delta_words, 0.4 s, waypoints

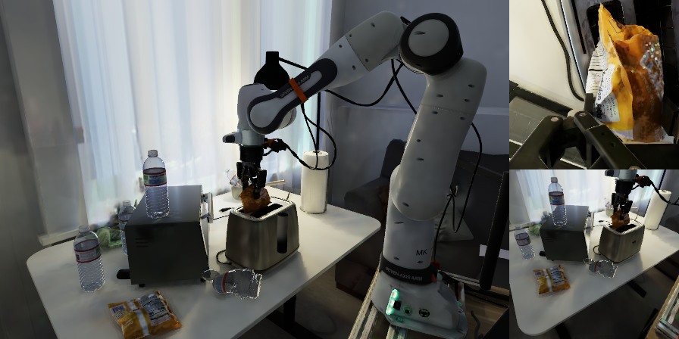R -14 331 923, -2 100 1, 57 2 -82, 60. Camera 567, 0 26 97, 100 0 0

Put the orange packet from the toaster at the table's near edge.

R right 2 down 26 away 2 tipright 1 close 1
